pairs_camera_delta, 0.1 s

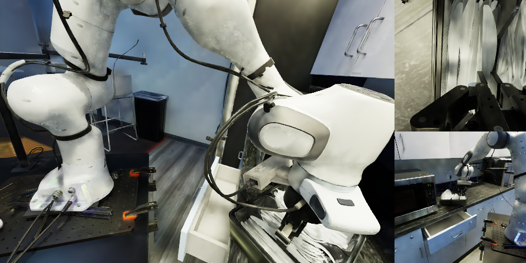R 202 252 366, -8 89 46, 78 -23 58, 12. Camera 431, 12 -91 -39

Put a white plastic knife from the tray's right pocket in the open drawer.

position x=-7 y=-39 z=-11 rotation rx=-0.5 ry=-0.2 rz=+1.9 grip=-11
